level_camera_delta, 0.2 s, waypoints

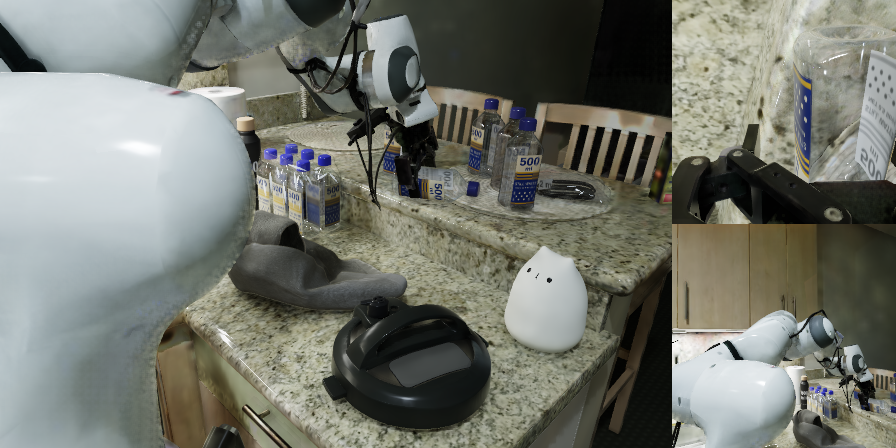R 185 353 980, 28 95 14, 49 -27 83, 89. Camera 501, 0 41 91, 100 0 0

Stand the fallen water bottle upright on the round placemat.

R509500498511492519499
